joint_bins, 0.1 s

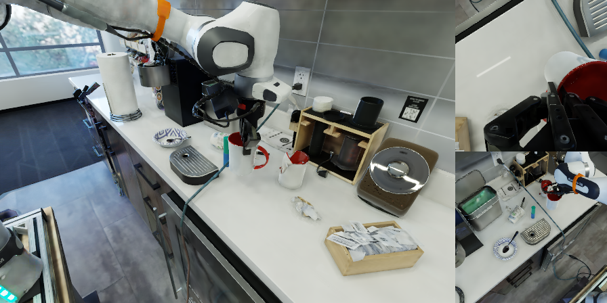R joints -25 17 6 -95 2 113 7, 618 -206 177, 2 6 -100, 46 88 6, 6. Camera 241 -588 511, 53 66 -54, 78 -62 1

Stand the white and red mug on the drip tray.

128 128 128 128 128 128 128 0
